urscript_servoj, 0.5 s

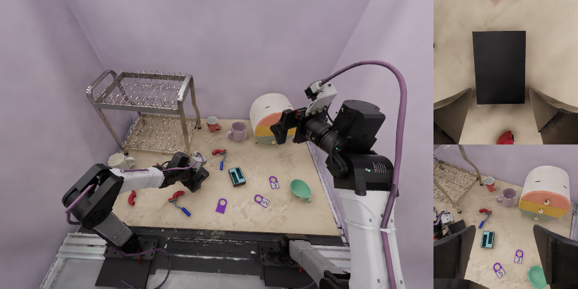R joints 0 61 90 -43 -21 -5, 299 -243 434, 90 36 -23, 38 -93 1, 89. L joints -32 96 44 0 6 8, 307 96 19, 46 -42 -78, -68 -74 0, 89. Camera -91 -47 801, 63 4 -78, 4 -100 -1
servoj([-0.0004, 1.0642, 1.5626, -0.7444, -0.3721, -0.0901]) # right
rq_move(0) # right
servoj([-0.5556, 1.6691, 0.7705, 0.0038, 0.1099, 0.1468]) # left
rq_move(0) # left

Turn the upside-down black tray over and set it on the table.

servoj([-0.5590, 1.6792, 0.7952, 0.0000, 0.1055, 0.1355]) # left
